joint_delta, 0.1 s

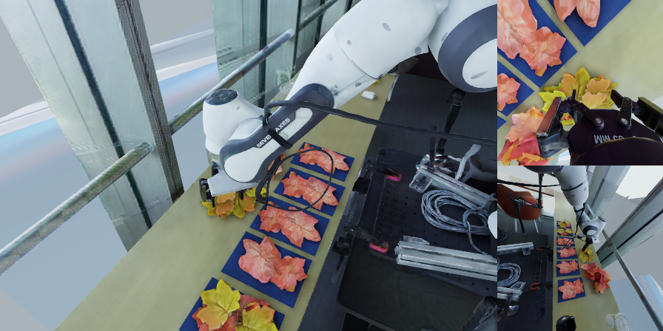R joints 24 56 -10 -86 12 143 49, 673 187 30, 3 0 -100, 64 77 1, 82. Camera 345 637 682, 37 -64 -68, -87 -50 0

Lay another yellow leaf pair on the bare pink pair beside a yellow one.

R507501490498495514510501
